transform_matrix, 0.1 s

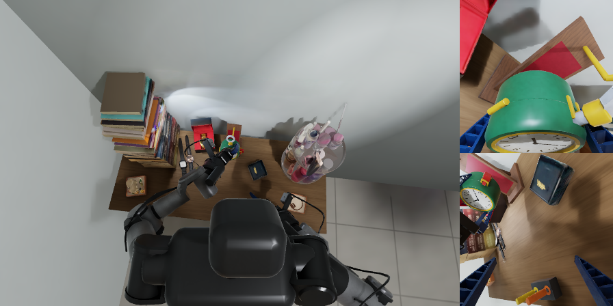R 226 -126 117, 62 47 -63, -33 -57 -75, 100. L 465 0 118, 72 -35 -60, 24 -68 69, 94. Camera 70 10 1239, 32 -1 -95, 1 -100 1
right matrix: 0.712 -0.326 0.623 0.226 -0.673 -0.570 0.471 -0.126 0.202 -0.754 -0.625 0.117; gripper: 0.100
left matrix: 0.655 0.241 0.716 0.465 0.639 -0.683 -0.354 0.000 0.403 0.689 -0.602 0.118; gripper: 0.094

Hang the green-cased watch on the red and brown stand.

right matrix: 0.712 -0.327 0.621 0.226 -0.672 -0.571 0.471 -0.126 0.201 -0.753 -0.627 0.117; gripper: 0.101
left matrix: 0.656 0.240 0.716 0.468 0.638 -0.683 -0.355 -0.004 0.404 0.690 -0.601 0.116; gripper: 0.082
